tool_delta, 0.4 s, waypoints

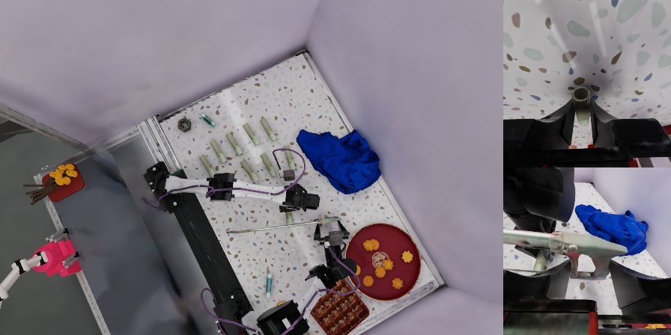R 286 1298 7, -9 15 99, 98 -16 11, 70. L 150 1416 65, 0 100 9, 99 -1 13, 25. Camera 1434, 0 99 16, 100 0 0

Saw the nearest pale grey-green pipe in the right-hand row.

R536504502501504494460 L500501483498497499475
